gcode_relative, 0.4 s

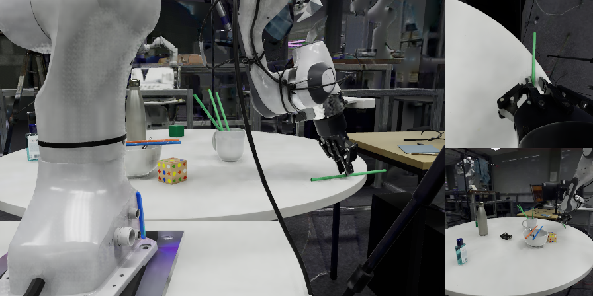R 450 -512 22, 15 -37 -92, -93 -38 0, 26. Camera -490 -190 262, 98 0 -19, 0 -100 0

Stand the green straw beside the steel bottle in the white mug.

G91 G1 X-0.4 Y0.1 Z-3.9 A0.0 B0.0 C0.2 S25.7
